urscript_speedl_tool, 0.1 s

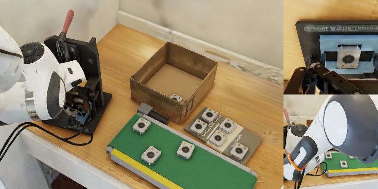R -221 852 710, 10 95 29, -95 0 30, 81. Camera 899, 0 74 67, 100 0 0

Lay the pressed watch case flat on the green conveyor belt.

speedl(in_tool([0.000, 0.000, 0.000, 0.00, 0.00, 0.00]), a=5)
rq_move(28)
